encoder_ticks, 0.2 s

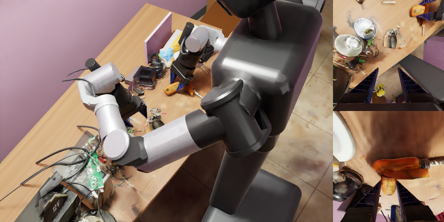R joints -11 -11 0 -90 -25 76 24, 346 -192 18, 20 19 -96, -90 41 -10, 41. L joints -52 43 -42 -85 80 93 83, 332 127 180, -24 -28 -93, -55 -75 37, 59. Camera -73 654 1218, 27 -49 -83, -88 -48 0
1924,1926,2045,1024,1765,2914,2322,41,1452,2537,1575,1085,2959,3110,2998,59

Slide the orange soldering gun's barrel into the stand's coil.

1938,1927,2047,941,1771,2977,2350,0,1452,2537,1575,1085,2959,3110,2998,60
